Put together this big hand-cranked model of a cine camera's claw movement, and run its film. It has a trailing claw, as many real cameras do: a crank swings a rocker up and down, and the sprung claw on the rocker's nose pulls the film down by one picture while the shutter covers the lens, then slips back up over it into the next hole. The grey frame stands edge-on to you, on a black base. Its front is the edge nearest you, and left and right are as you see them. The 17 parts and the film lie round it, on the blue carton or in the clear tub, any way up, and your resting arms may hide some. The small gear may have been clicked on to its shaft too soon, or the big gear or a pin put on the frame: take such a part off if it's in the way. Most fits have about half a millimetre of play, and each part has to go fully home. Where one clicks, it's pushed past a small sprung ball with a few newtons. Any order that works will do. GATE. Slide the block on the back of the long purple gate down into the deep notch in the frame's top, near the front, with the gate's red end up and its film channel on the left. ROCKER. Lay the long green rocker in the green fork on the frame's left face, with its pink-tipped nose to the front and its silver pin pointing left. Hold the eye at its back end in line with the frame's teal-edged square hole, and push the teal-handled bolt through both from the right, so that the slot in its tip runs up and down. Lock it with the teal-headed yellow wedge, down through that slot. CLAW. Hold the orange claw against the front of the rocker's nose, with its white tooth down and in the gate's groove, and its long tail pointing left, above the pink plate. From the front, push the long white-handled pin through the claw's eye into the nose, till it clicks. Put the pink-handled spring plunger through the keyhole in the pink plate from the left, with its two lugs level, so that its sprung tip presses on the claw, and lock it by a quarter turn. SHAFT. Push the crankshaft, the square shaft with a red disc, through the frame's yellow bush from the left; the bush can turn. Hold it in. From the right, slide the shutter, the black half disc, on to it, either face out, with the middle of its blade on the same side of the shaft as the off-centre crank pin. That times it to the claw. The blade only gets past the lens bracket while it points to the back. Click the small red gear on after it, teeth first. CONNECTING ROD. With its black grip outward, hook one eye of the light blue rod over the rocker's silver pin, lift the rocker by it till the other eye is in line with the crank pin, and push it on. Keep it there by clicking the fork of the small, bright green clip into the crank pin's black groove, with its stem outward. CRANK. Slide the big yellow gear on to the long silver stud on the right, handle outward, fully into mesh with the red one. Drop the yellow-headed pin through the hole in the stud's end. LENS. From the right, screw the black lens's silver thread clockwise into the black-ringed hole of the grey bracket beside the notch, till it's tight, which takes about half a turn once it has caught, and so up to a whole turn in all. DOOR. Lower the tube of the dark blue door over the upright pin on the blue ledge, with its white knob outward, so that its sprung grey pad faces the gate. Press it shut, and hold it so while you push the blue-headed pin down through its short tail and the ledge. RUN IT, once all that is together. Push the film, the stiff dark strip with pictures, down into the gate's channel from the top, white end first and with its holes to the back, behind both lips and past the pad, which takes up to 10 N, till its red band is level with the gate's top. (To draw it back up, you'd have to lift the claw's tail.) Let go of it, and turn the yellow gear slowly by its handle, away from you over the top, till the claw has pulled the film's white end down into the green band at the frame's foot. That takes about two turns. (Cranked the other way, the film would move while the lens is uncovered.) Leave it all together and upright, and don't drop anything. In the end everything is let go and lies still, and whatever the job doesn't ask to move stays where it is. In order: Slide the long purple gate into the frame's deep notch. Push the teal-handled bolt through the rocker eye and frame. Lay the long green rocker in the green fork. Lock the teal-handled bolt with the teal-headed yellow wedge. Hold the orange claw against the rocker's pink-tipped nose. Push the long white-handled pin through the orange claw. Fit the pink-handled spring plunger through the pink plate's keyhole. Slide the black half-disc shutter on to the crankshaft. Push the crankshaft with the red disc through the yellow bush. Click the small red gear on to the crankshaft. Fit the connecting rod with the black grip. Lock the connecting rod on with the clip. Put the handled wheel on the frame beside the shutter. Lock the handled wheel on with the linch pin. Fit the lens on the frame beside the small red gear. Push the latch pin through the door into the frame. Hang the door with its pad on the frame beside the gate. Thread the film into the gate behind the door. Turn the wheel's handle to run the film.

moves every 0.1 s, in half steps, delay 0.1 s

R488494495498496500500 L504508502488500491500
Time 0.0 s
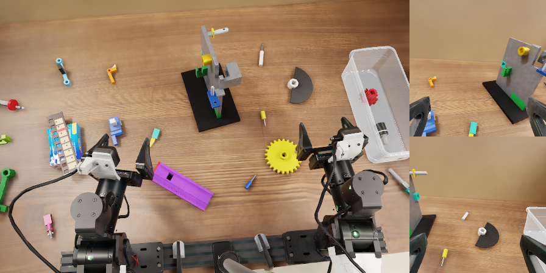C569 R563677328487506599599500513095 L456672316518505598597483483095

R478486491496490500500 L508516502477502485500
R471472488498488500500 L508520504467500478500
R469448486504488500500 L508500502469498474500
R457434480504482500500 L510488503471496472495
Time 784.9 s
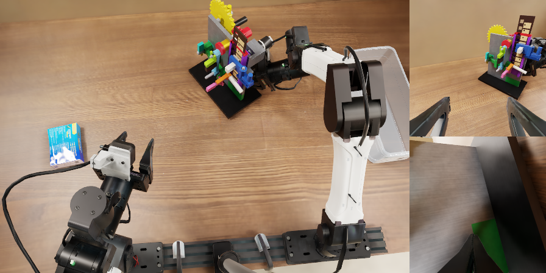C569 R520710375410544502544590500000 L465661312527514595596500473057

R391482406478466533500
R391482406478466533500
R391482406478466531500
R391482406476466531500
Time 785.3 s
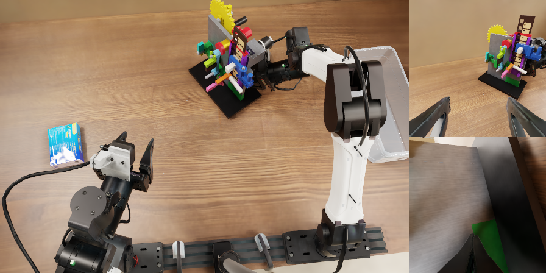C569 R520710375410543503543590500000 L465661312527514595596500473057

R391482406476466531500
R391480406478466531500
R391482406478466531500
R391482406476466531500
R391482406476466531500
R391482406478466531500
R391482406478466531500
R391482406476466531500
R500500500500500500505
R500500500500500500505
R492500494498498502505
R490500491496496502505
R499500490
R506500492
R512500495
R512498499504494504500
R512498497504492506500
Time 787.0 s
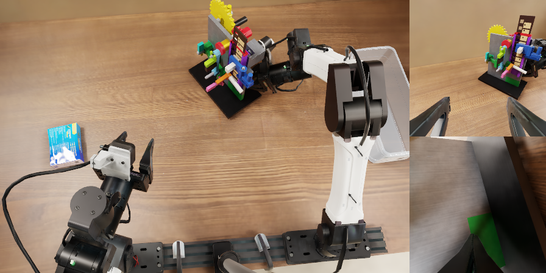C569 R522711373410544500544590497000 L465661312527514595596500473057

R514500497504490508500
R514504495503488510500
R512510495503488510500
R507516490503488512500
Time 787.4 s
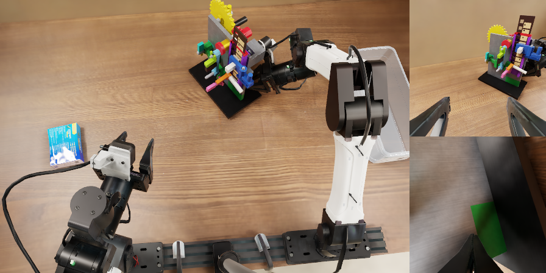C569 R523709370410544495544590498000 L465661312527514595596500473057

R505518488503488510500
R501518486501490510500
R493516490501492510500
R484514491501492510500
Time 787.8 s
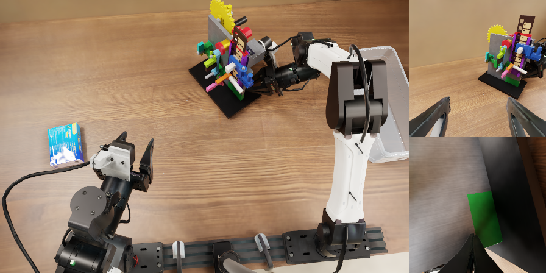C569 R525710368410542492542591501000 L465661312527514595596500473057

R479512489497492510500
R475510487495492512500
R469510484493492512500
R463506482491492514500
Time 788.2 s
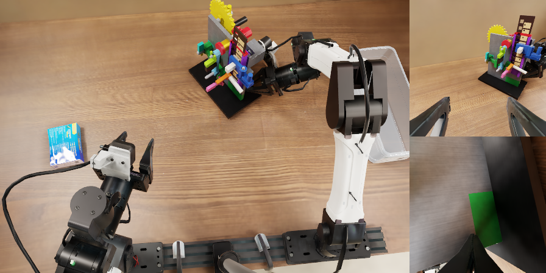C569 R525710368410542492542591504000 L465661312527514595596500473057

R457502480491492516500
R451498475489490517500
R445496471489490519500
R443494471489490521500
R438492465489488523500
R432488458487488523500
R428486454485486525500
R428486452483486523500
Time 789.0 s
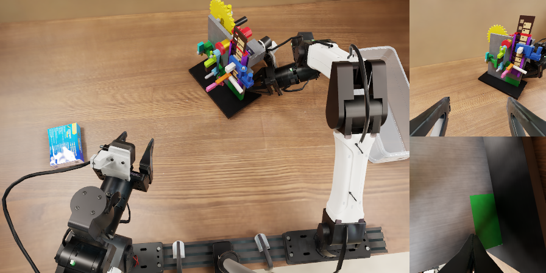C569 R524710369409541493541591505000 L465661312527514595596500473057

R425484448485484523500
R419482442483484525500
R417480440483484525500
R413480435483482525500
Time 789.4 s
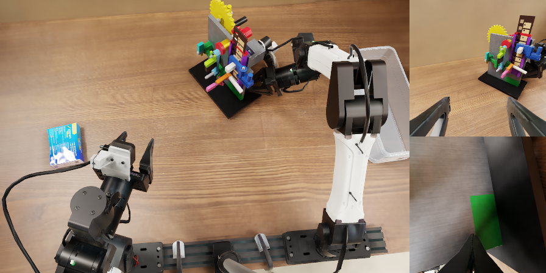C569 R524710369409540494540592505000 L465661312527514595596500473057

R409480433481482525500
R406478429481480525500
R404478425479478525500
R400478421479478525500
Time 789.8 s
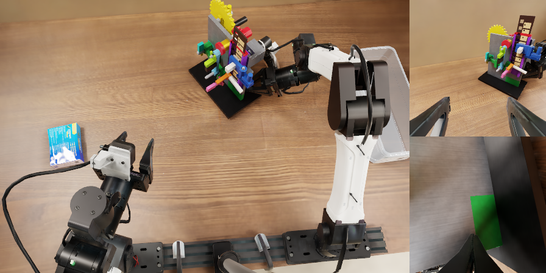C569 R524710369408540496540592506000 L465661312527514595596500473057

R396478416479476525500
R394476412477476525500
R391476410477474527500
R389476406477474527500
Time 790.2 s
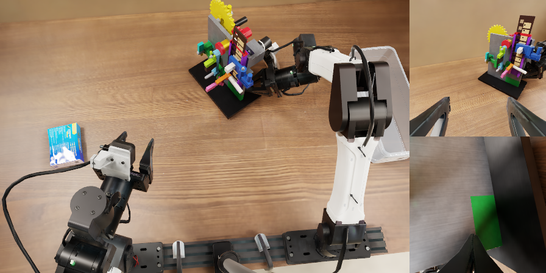C569 R524710368409540498540591506000 L465661312527514595596500473057

R389476406476472529500
R393476410475472527500
R391476408474472529500
R389476406476470529500
